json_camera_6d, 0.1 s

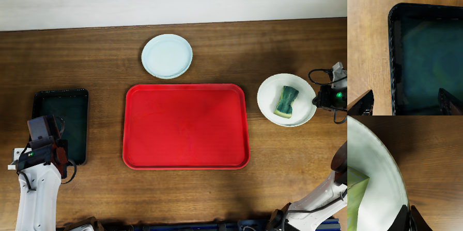R 448 -44 902, -19 6 98, 97 19 18, 3. L -342 126 820, -38 15 91, -4 -99 15, 60. Camera 916, -2 -37 -93
{"right": {"position": [0.448, -0.044, 0.902], "rotation": [0.171, -0.981, 0.092, 0.967, 0.185, 0.176], "gripper": 0.003}, "left": {"position": [-0.342, 0.126, 0.820], "rotation": [-0.925, -0.017, -0.380, -0.044, -0.988, 0.149], "gripper": 0.060}}

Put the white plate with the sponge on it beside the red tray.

{"right": {"position": [0.484, -0.044, 0.919], "rotation": [0.173, -0.979, 0.108, 0.957, 0.193, 0.219], "gripper": 0.000}, "left": {"position": [-0.347, 0.133, 0.822], "rotation": [-0.911, -0.008, -0.413, -0.070, -0.982, 0.175], "gripper": 0.059}}
